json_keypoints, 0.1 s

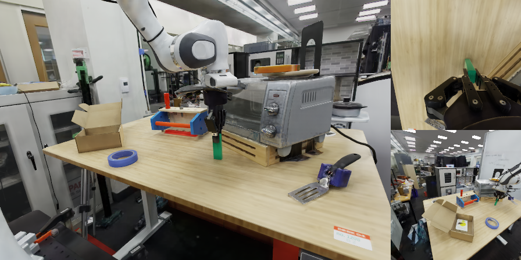R 562 -154 77, 0 0 -100, 100 7 0, 15. Camera -18 -437 299, 81 51 -28, 51 -85 -7
{"arm": {"points": [561.2, -153.9, 197.0, 543.8, -155.0, 77.0, 579.2, -152.5, 77.1]}}

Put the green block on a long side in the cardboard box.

{"arm": {"points": [559.9, -146.5, 224.3, 550.4, -146.9, 104.3, 570.3, -145.4, 104.3]}}
